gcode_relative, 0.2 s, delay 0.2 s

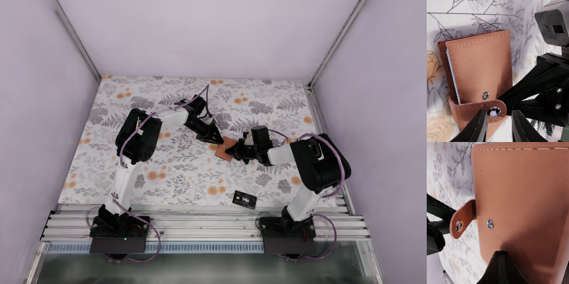R 310 -94 25, 31 72 -62, -25 -56 -79, 0. L 347 -57 47, -27 -78 -57, -31 -49 82, 21. Camera -110 4 850, 49 -4 -87, 0 -100 4

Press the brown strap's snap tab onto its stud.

T2 G91 G1 X-1.3 Y-2.5 Z-3.5 A0.0 B0.0 C0.0 S21.0
